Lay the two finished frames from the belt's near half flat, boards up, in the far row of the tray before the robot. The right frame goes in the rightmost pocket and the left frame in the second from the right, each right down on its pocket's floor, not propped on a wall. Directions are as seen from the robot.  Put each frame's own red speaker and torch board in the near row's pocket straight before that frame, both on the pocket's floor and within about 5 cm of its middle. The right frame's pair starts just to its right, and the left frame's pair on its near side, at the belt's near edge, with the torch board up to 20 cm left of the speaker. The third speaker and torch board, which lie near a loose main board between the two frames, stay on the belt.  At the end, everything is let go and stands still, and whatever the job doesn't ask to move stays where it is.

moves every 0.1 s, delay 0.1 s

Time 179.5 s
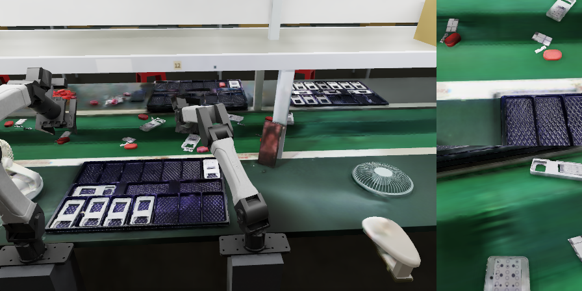C528 R468658567517550585598503479070 L363621486497568573600500505073

R491500503
R490501503502501500500
R490499503
R491496502
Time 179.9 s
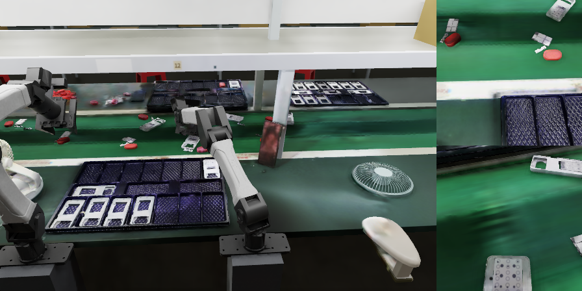C528 R468660568518550585598502478070 L363621486497568573600500505073

R491493501
R491491501
R491491501
R491491501
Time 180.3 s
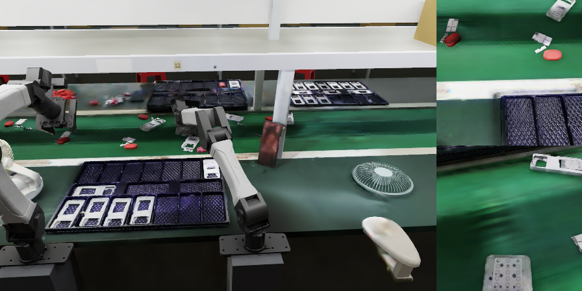C528 R468660568518550585598502478070 L363621486497568573600500505073

R492493500
R494497499
hold
hold
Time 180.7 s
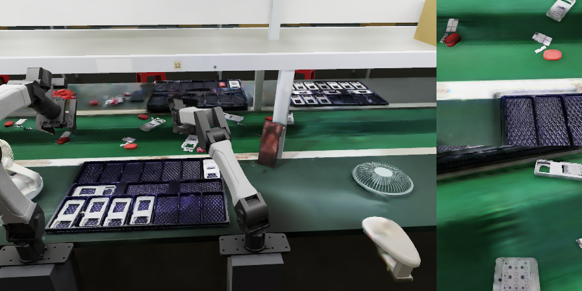C528 R465658568518548586598503478070 L363621486497568573600500505073

R502501501
R502500501
hold
hold
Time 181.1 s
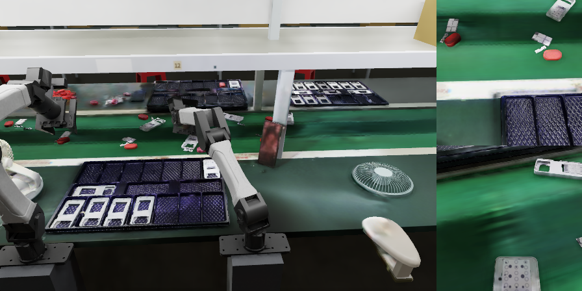C528 R465659568518549586597503478070 L363621486497568573600500505073

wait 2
R504504499499502499500
R506507498499503499500
R505511498498503499500
R505514497498502499500
R503516498498501499500
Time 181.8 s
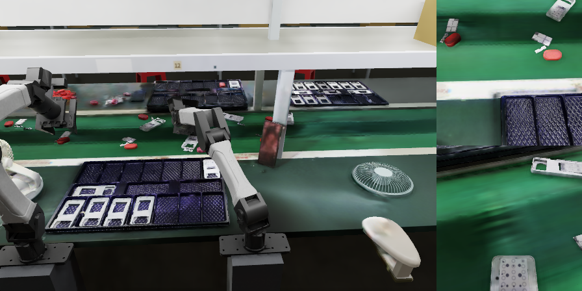C528 R466660568520549585597502476070 L363621486497568573600500505073

R503516498498501499500
R503517497497501498500
R503519497497501498500
R503517497497501498500
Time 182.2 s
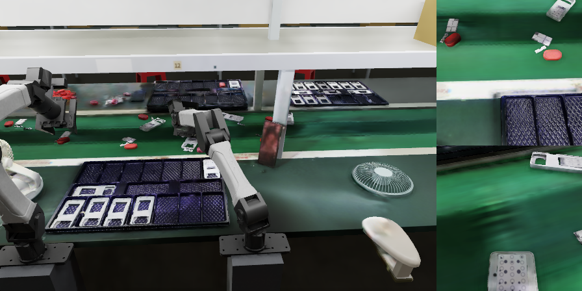C528 R466664567521551584597501475070 L363621486497568573600500505073

R502511498
R502505499
hold
hold
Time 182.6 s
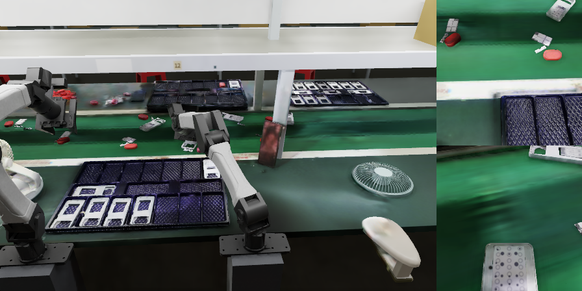C528 R467666567522552583597499475070 L363621486497568573600500505073

hold
R501499500501500500460
R500499500500500500460
R501500500500500500460
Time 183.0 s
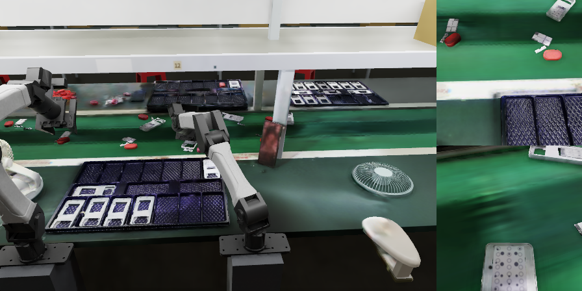C528 R467666567522552583597499475056 L363621486497568573600500505073

R501500500500500500460
R500500500500500500460
R500500500500500500460
R500492500501500501490
R500485501503500502490
R499471500505499503490
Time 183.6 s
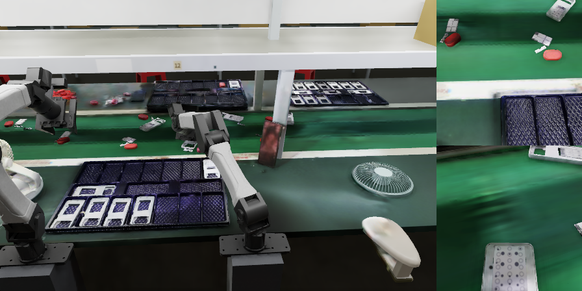C528 R466666567522551583597499475056 L363621486497568573600500505073

R499460497506499503490
R500453484505497503490
R500447476506495504490
R499452465504493503490
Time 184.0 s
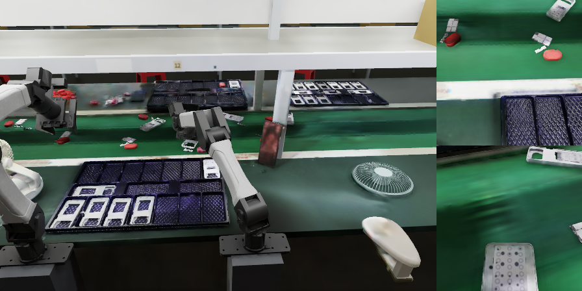C528 R468662564521549584597502475056 L363621486497568573600500505073

R496462459502491502490
R493475468501492501490
R492484465499491500490
R494489459498490500490
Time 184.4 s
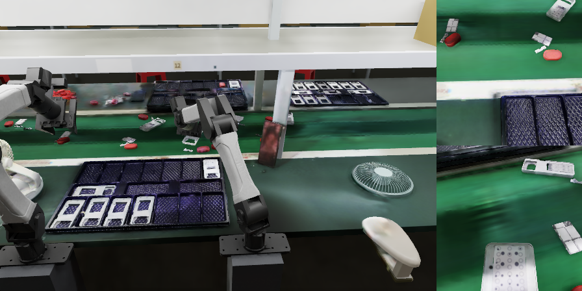C528 R469655554516548586598504479056 L363621486497568573600500505073

R496488459498490499490
R495482459500490500490
R494480457501490501490
R495482453500489500490
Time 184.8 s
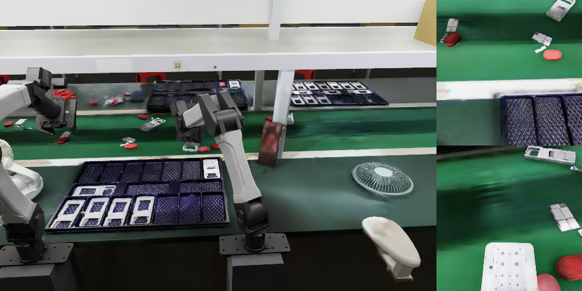C528 R470655541511551585599502486056 L363621486497568573600500505073

R495484452499489500490
R496486452499489500490
R497488452499489500490
R497491452499489500490
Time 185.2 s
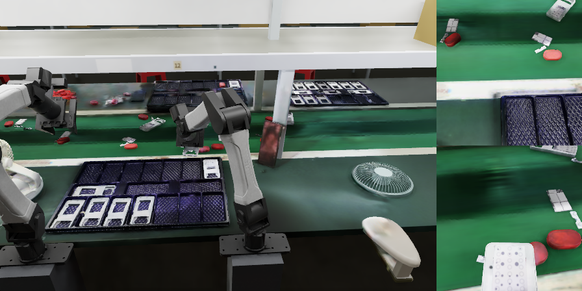C528 R471654526505553585600500494056 L363621486497568573600500505073

R497493455499489500490
R496495459499490500490
R496495472500492500490
R496499478501493500490
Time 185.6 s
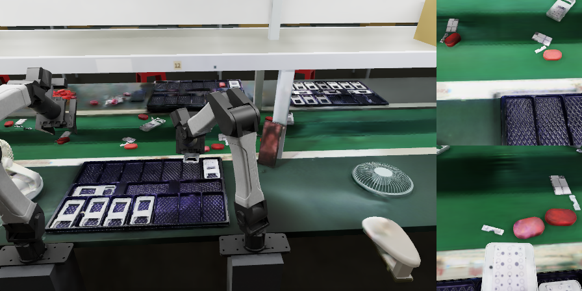C528 R472654514500555584600499501056 L363621486497568573600500505073

R497502481501494501490
R498505479500494500490
R498504481499495500490
R497500484500495500490
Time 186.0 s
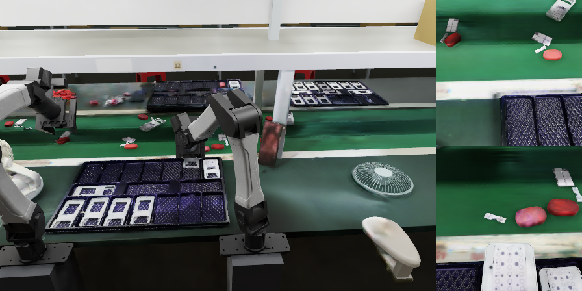C528 R472658510498555583600499503056 L363621486497568573600500505073

R496498488501495501490
R496498490501496501490
R497500491501496501490
R497502491501496501490
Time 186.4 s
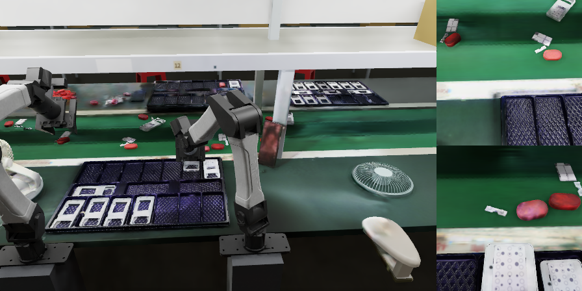C528 R472659509497555584600499504056 L363621486497568573600500505073

R498503490500496500490
R498502490499496500490
R497501491499496500490
R496500492500496500490
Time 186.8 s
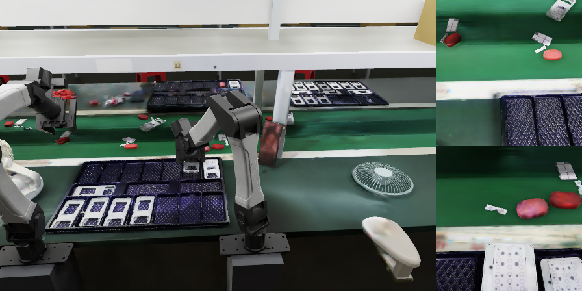C528 R472660509497554584600499504056 L363621486497568573600500505073

R497499492500496500490
R497500492500496500490
R498500492499496500490
R497498494
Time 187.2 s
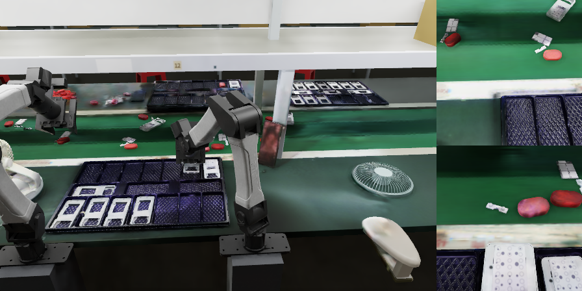C528 R472661508496555583600499506056 L363621486497568573600500505073

R497494497
R498495498
R500498499
hold
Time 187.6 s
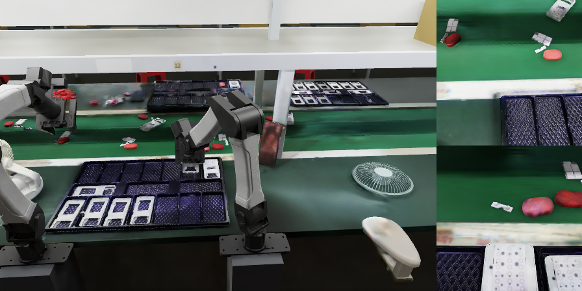C528 R471659507493554584600500508056 L363621486497568573600500505073

hold
hold
hold
R501505499
R501509498500502500490
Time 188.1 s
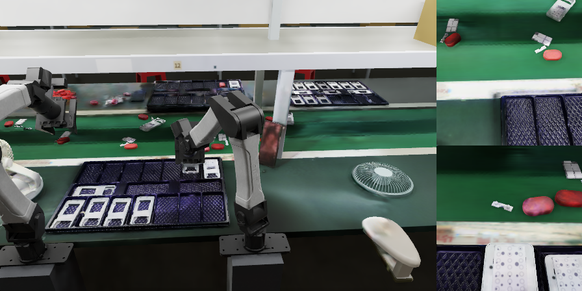C528 R471660507493555584600500508056 L363621486497568573600500505073

R500511498
R500509499
R501511500
R502514500
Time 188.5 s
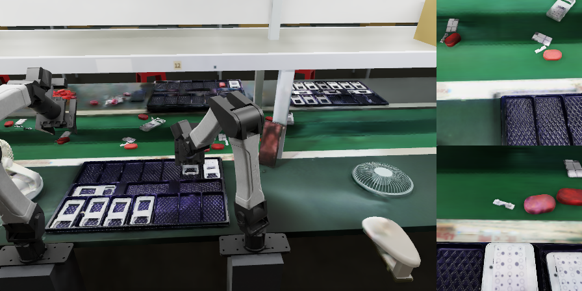C528 R471660506492554584600501509056 L363621486497568573600500505073

R502517500499502498490
R503520499498502498490
R504520499498502498490
R504517499498502498490
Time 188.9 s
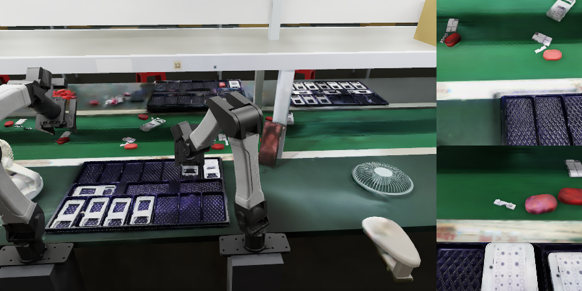C528 R471662506492553584600501509056 L363621486497568573600500505073

R503514500498502498490
R503512500498502498490
R503512500498502498490
R503512500498502498490
